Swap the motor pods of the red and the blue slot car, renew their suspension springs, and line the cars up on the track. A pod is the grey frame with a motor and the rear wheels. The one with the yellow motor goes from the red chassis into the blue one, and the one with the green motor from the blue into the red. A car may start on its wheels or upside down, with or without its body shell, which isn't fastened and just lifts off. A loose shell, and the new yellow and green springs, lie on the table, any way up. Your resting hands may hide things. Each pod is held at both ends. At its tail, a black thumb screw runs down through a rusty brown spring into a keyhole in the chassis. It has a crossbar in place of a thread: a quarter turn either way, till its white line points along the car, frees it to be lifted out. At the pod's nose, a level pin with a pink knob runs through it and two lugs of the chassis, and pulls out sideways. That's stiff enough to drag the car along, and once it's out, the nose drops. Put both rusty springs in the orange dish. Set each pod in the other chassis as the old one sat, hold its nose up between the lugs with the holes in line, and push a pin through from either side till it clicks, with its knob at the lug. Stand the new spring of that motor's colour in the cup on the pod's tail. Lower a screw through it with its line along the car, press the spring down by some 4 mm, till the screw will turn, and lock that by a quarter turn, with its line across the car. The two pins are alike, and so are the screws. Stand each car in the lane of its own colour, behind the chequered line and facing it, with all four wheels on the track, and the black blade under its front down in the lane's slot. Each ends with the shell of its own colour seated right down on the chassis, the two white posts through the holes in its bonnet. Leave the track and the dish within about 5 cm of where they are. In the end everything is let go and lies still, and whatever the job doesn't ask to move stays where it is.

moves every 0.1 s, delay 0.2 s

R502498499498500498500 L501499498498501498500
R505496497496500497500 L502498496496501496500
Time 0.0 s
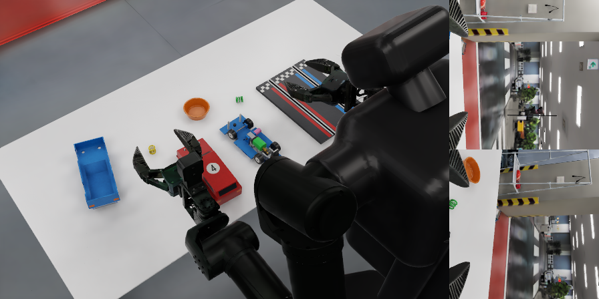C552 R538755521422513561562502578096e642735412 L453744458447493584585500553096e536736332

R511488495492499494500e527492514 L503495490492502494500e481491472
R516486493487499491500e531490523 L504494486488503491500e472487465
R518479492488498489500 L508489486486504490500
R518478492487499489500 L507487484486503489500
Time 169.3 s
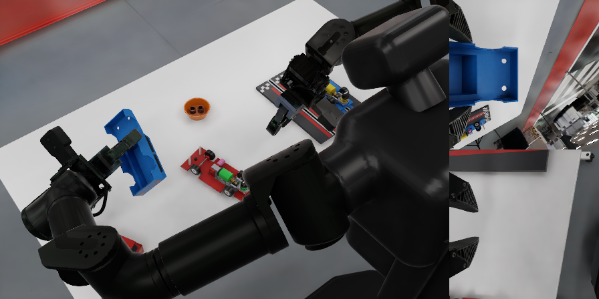C552 R531779487479596517432498427036e620685495 L440753459529540587570429510080e459688338

R474500469502497503500e481518494 L509497497506502490490
R482500479501497502500e488514495 L506500498503501494490
R482501479501498503500 L506501498503502493490
R477500478503498503500 L508498498505503490490e504513507
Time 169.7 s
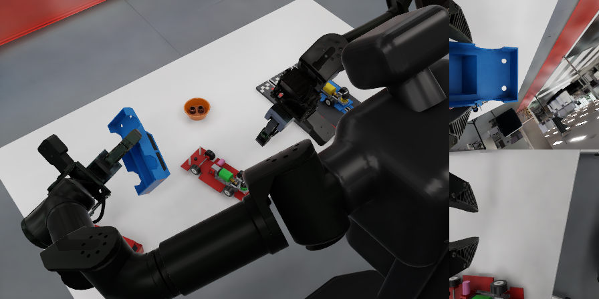C552 R524779478475595520434499425036e614689493 L443751458535529589562421502080e459690339

R474500469502497503500 L507499498505502490490e504515509
R483500479501498502500 L503499499504501494490
R484502480502498501500 L504500499504502493490
R479501478503498502500 L506498499505503491490
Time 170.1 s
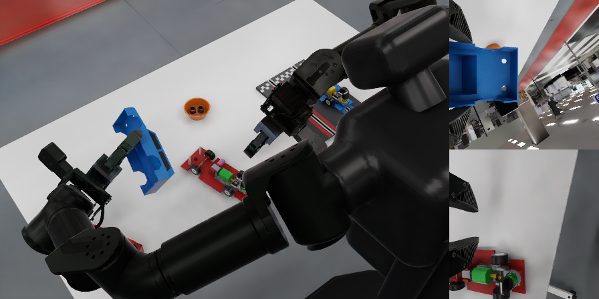C552 R515779469471593522436498423036e607694491 L445749457541518590552415494080e460694341

R477501472502497503500 L505499499504503491490
R484502481502498502500 L503499500503502494490
R488502485 L503499500503502494490
R488501487502499501500 L505499499504503494490
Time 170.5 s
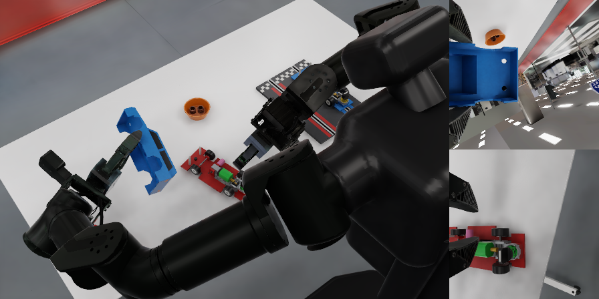C552 R507779461467591525438499422036e599697487 L447748457546507589541410486080e461697346

R489500488 L504501500503503495490
R492501489501499501500 L504500500502502495490
R493501493 L503499500502501496490
R494501493 L503500500501501497490
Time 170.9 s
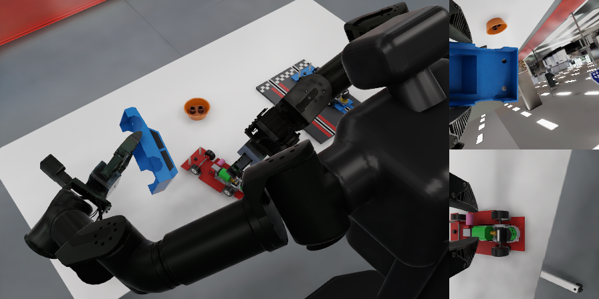C552 R503779456465590527439500421036e594699485 L449747456549498587533408479080e462700350

R495501495501499500500 L503501500501501497490
R497500497e499506496 L504498500503503494490
Re502506497 L506498499504505491490
L506498500504504492490
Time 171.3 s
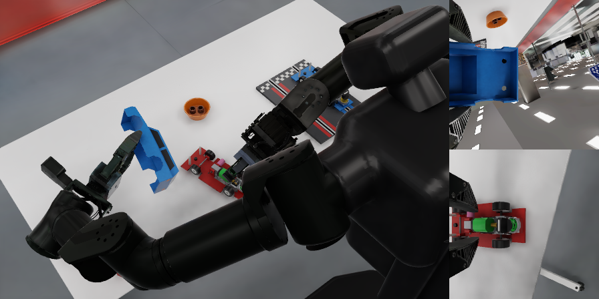C552 R501780453465589527440501420036e592700483 L450745456551492586527407476080e462701353

L502501501502502496490
L501503501
hold
hold
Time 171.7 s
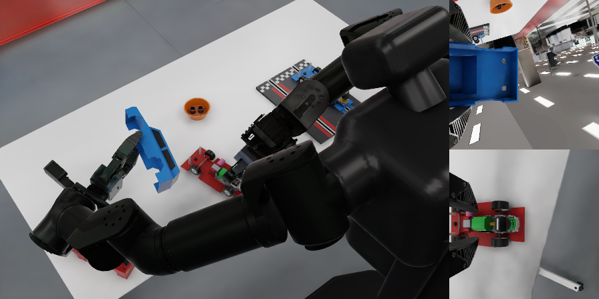C552 R501780453465590527440501420036e592701483 L451745456554484583518406470080e464703360

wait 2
R497506502
R494512504
R493518505500501500500
R493521505
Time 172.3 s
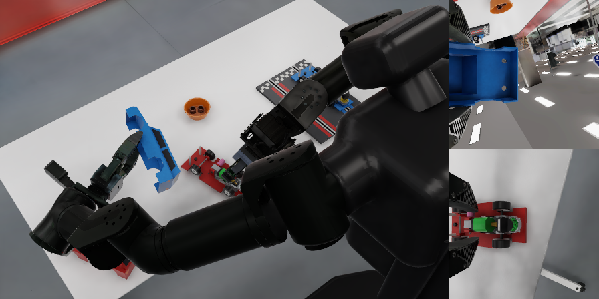C552 R500781454464589527440500420036e592702482 L451745456554484583518406470080e464703361

R496517503
R498511502
R499505500
R500502499
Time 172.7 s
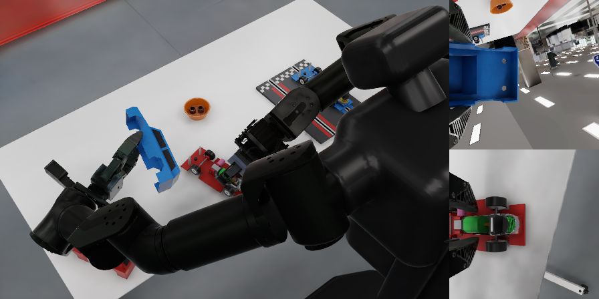C552 R497787456465589528439500421036e590703480 L452745456554484583518406470080e464703361

R500501498500500500476
R500501499500500500476
R500501499500500500482
R500501500500500500489
